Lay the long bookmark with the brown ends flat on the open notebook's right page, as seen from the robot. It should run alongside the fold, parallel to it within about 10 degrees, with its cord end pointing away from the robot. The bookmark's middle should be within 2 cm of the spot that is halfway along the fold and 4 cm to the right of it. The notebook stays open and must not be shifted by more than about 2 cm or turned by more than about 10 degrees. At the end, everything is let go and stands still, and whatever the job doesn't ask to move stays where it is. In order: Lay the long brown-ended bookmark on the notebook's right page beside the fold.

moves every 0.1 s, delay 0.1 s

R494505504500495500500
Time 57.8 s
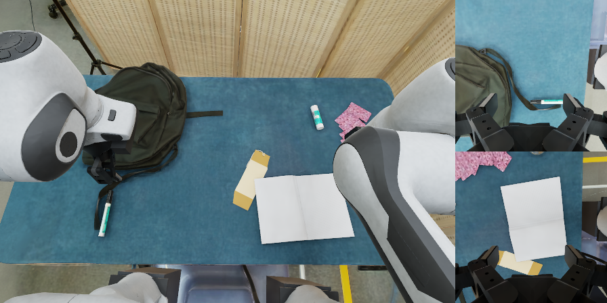C567 R567637292501600499494499400085e559551174 L438639298502600496499496400085e434550182

R489510509500490500500
R482518515500486500500
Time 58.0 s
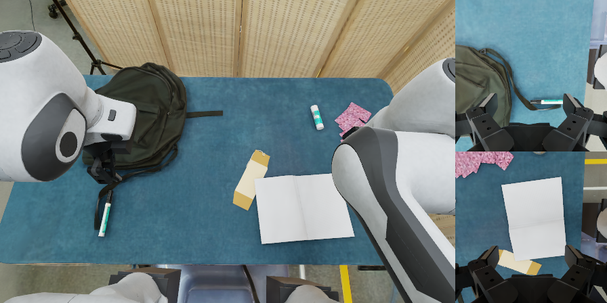C567 R565638292501600499499499400085e559551175 L438639298502600496499496400085e434550182

R479522518500483500500
R478524519500482500500
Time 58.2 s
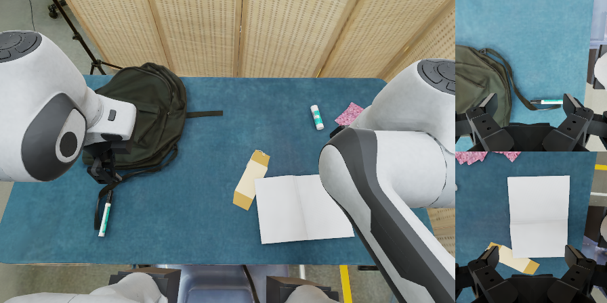C567 R561642295501600499511499401085e561549179 L438639298502600496499496400085e434550182

R478524518500483501500
R488515511500490501500
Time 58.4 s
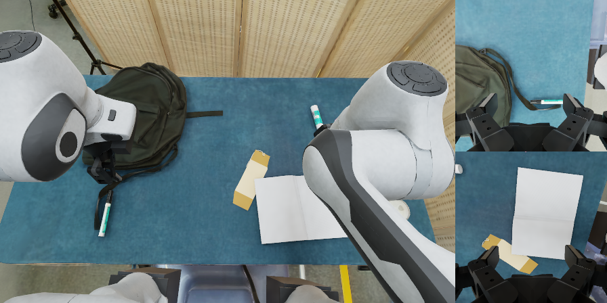C567 R558646298502600499521499402085e562547184 L438639298502600496499496400085e434550182

R488515511501490501500
R484518513501486500500
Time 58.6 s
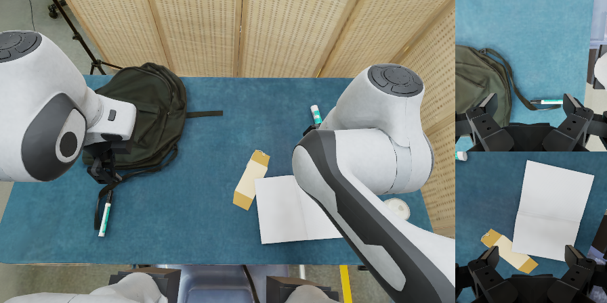C567 R554650301501600499532499405085e562546190 L438639298502600496499496400085e434550182

R484519512500489500500
R486522513499490500500
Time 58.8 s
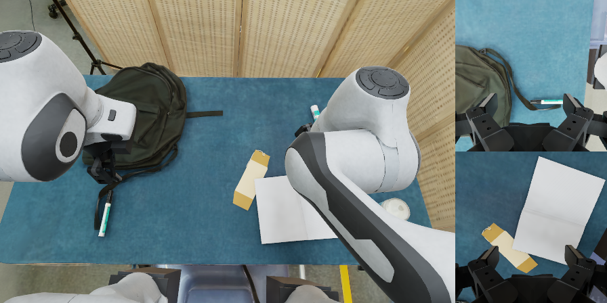C567 R550654303501600500541499409085e563545193 L438639298502600496499496400085e434550182

R487519515500486501500
R486519512500489501500
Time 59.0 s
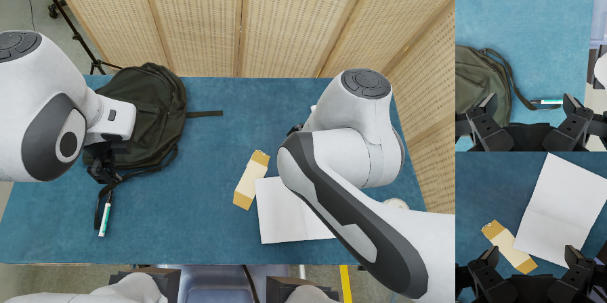C567 R548658305501600500549499413085e562544199 L438639298502600496499496400085e434550182

R486523512500490500500
R486523513501487500500
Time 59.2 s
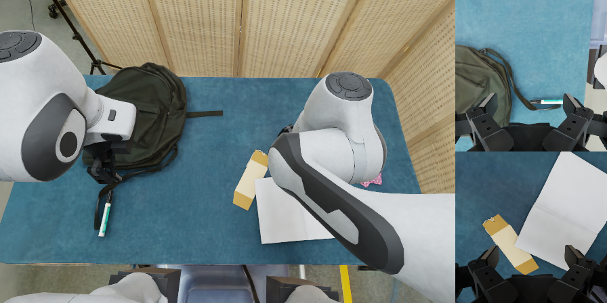C567 R545663308501600499556499417085e561543205 L438639298502600496499496400085e434550182

R485523512500488500500
R486526512500489500500
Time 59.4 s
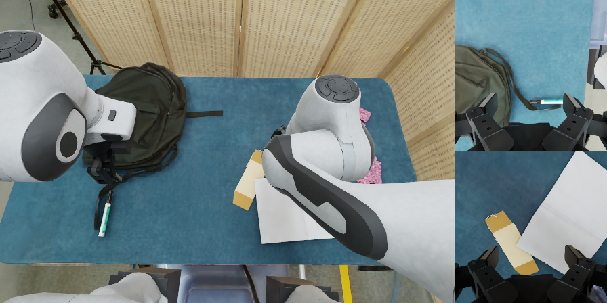C567 R542668310501600500564499423085e561543210 L438639298502600496499496400085e434550182

R487525514500488501500
R485527513500488501500
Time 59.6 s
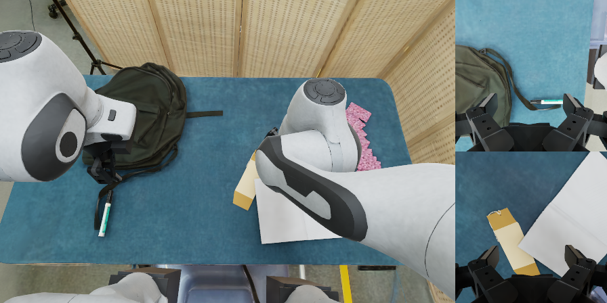C567 R540671312501600500568499427085e560543215 L438639298502600496499496400085e434550182

R485531512500489500500
R486530513501489500500
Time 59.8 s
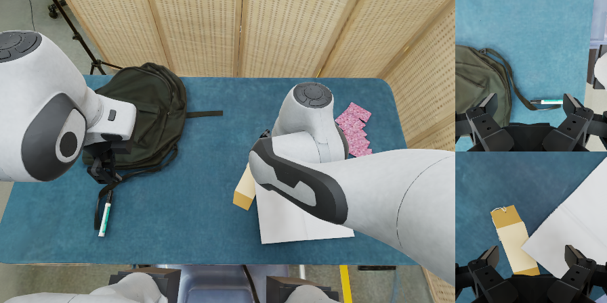C567 R536679314500600500576499435085e557544224 L438639298502600496499496400085e434550182

R486531512500489500500
R492520508500494500500
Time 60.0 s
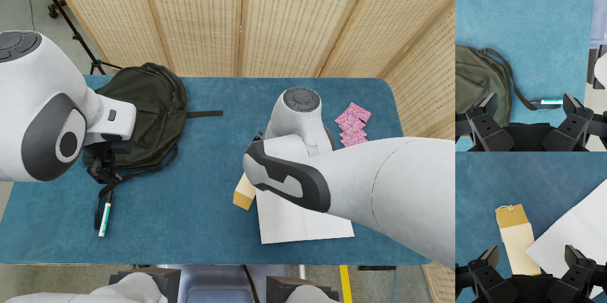C567 R533685316501600500581500442085e555546231 L438639298502600496499496400085e434550182

R493517507500495500500
R493517505501494500500
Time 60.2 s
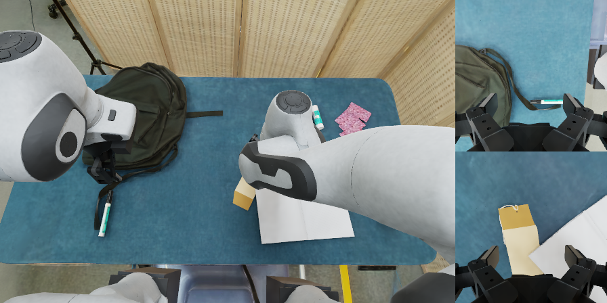C567 R531689318500600500584499445085e554547237 L438639298502600496499496400085e434550182

R492523506500495500500
R494521507500496500500
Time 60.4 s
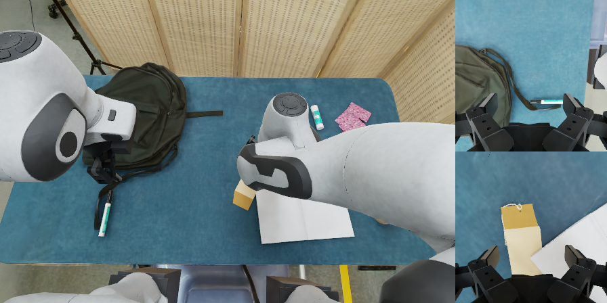C567 R530693319500600500586500449085e553549240 L438639298502600496499496400085e434550182

R496512506500496500500
R496508504500497500500
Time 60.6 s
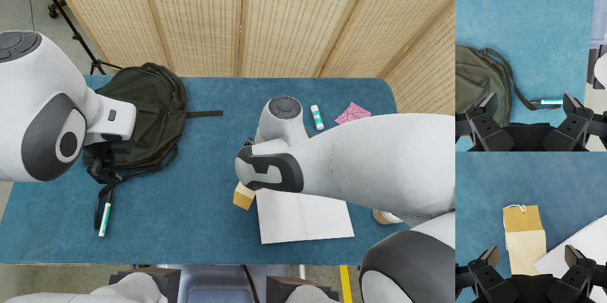C567 R529697320500600500587499451085e552551244 L438639298502600496499496400085e434550182

R497506502
R498506502500499500500
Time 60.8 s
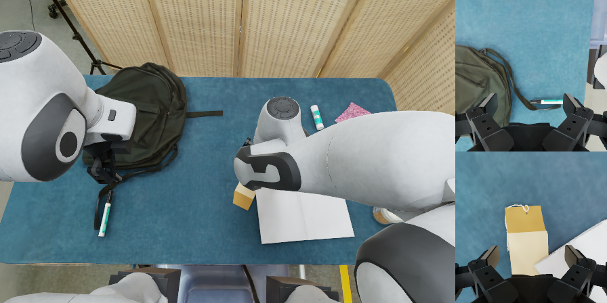C567 R528698320500600500588499453085e551551245 L438639298502600496499496400085e434550182

R499506502501498500500
R498508502
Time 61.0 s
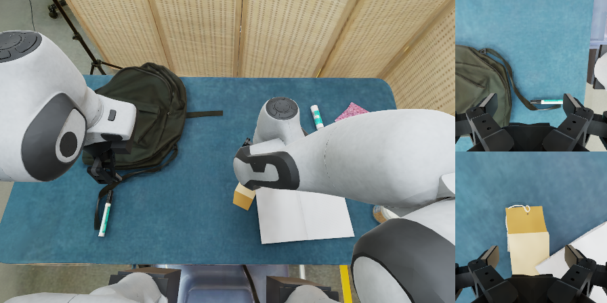C567 R528699321500600500588499453085e551552246 L438639298502600496499496400085e434550182

R498509502500498500500
R497508502
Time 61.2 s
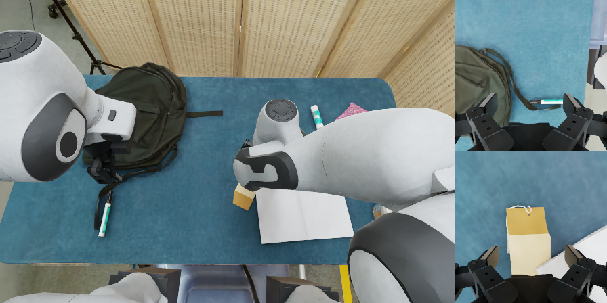C567 R528701321500600500589500455085e551552247 L438639298502600496499496400085e434550182

R498505503
R499503502
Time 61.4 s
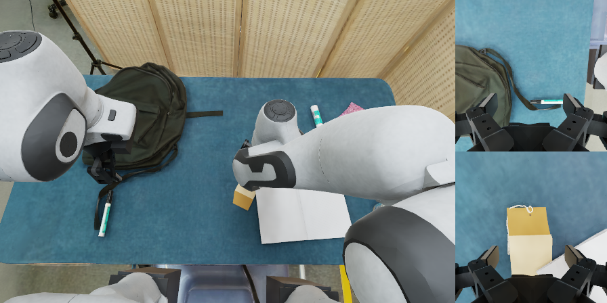C567 R527702321500600500589499455085e550553249 L438639298502600496499496400085e434550182

hold
hold
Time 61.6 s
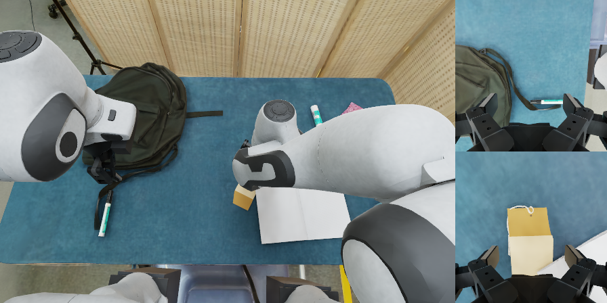C567 R527702321500600500589500455085e550553249 L438639298502600496499496400085e434550182

hold
R499506500
R499511500
R499513500500499500500
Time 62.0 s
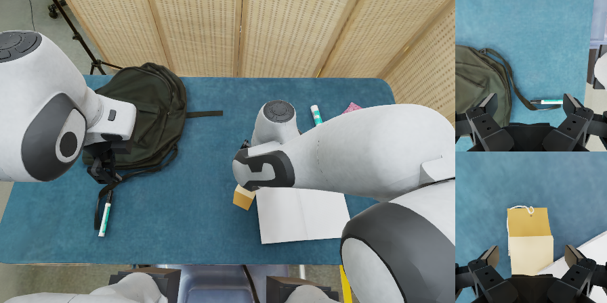C567 R527703321500600500589500455085e550554249 L438639298502600496499496400085e434550182

R499509501
R500506501
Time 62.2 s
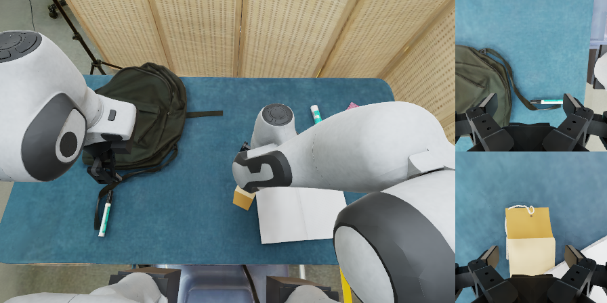C567 R527706321500600500590499456085e549555252 L438639298502600496499496400085e434550182

R500506500
R500508500
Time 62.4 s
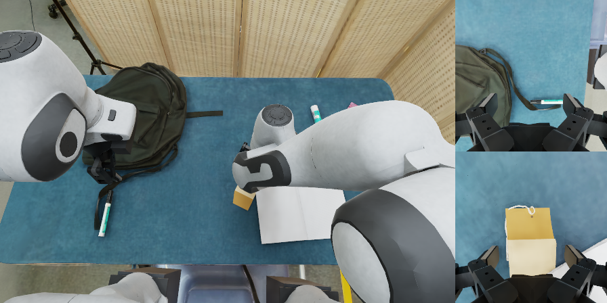C567 R527707321500600500590499456085e549556253 L438639298502600496499496400085e434550182

R500507500
R500504501
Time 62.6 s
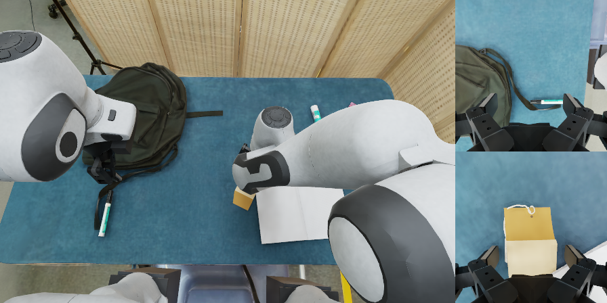C567 R527709321500600500590500456085e549557254 L438639298502600496499496400085e434550182

hold
hold
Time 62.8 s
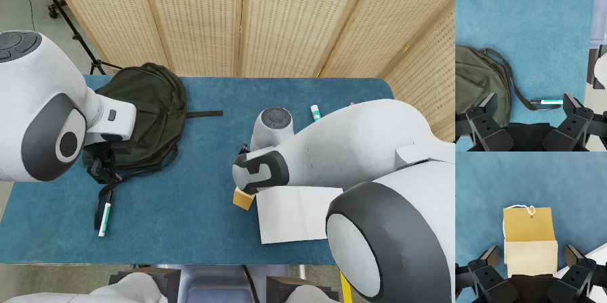C567 R527709321500600500590500456085e549557255 L438639298502600496499496400085e434550182

hold
hold
R500500500500499500460
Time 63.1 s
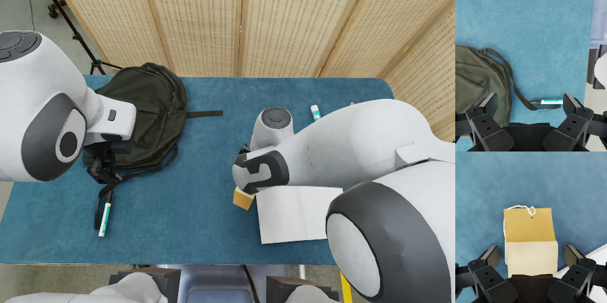C567 R527709321500600500590500456085e549557255 L438639298502600496499496400085e434550182

R500500500500499500460
R500500500500500500460
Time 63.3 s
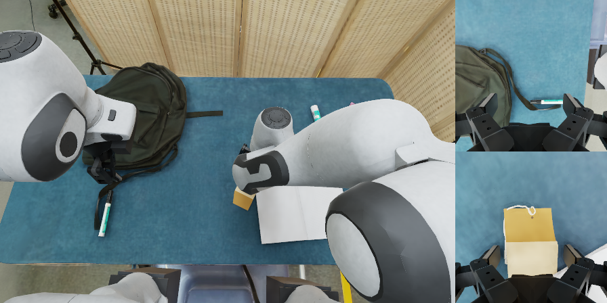C567 R527709321500600500590500457077e549557255 L438639298502600496499496400085e434550182

R500500500500500500460
R501502499500500500460
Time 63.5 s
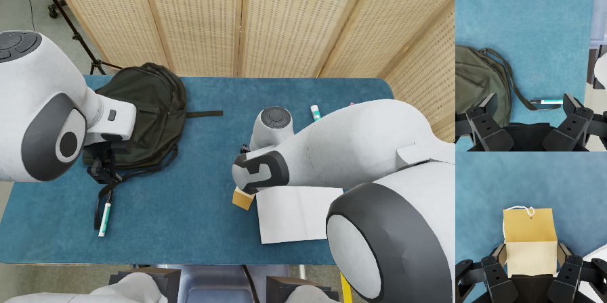C567 R527709321500600500590500457064e549557254 L438639298502600496499496400085e434550182

R501502499500500500460
R501502499500500500460
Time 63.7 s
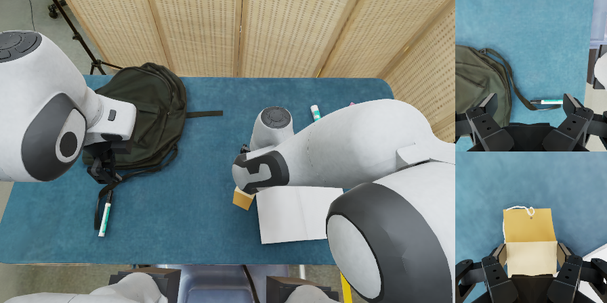C567 R527709321500600500590500457064e549557254 L438639298502600496499496400085e434550182

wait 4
R500498499503500508490
R500494499507500515490
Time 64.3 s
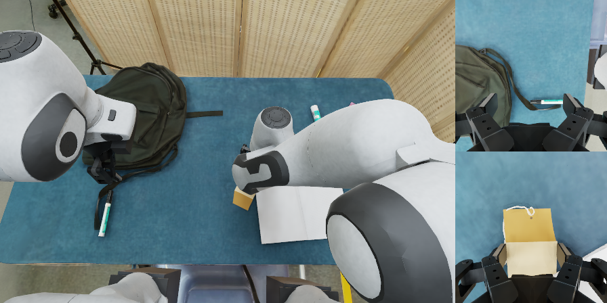C567 R527709321499600501590501456064e550557254 L438639298502600496499496400085e434550182

R498493500509499517490
R495494501507499514490
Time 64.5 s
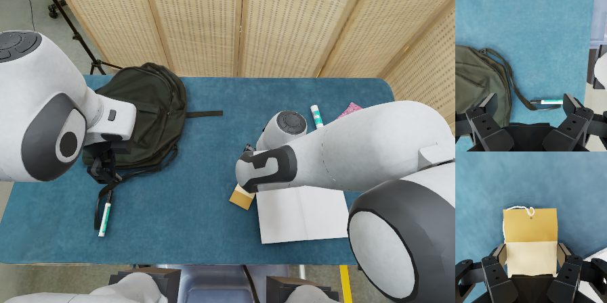C567 R527708321490599504589511456064e553556254 L438639298502600496499496400085e434550182

R491496503503500508490
R490498504501500503490
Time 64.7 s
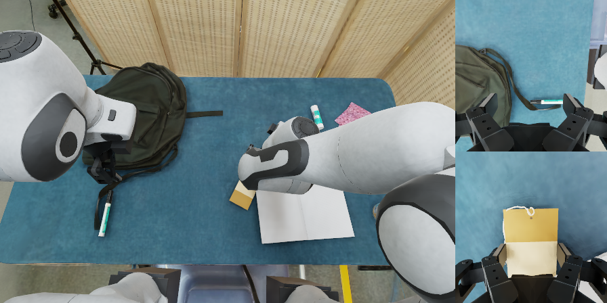C567 R526706322480597510588523457064e560556255 L438639298502600496499496400085e434550182

R489499504
R494499503
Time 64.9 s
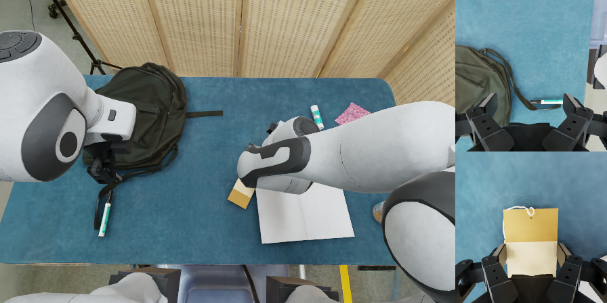C567 R524706322478597510587524458064e561556255 L438639298502600496499496400085e434550182

hold
hold
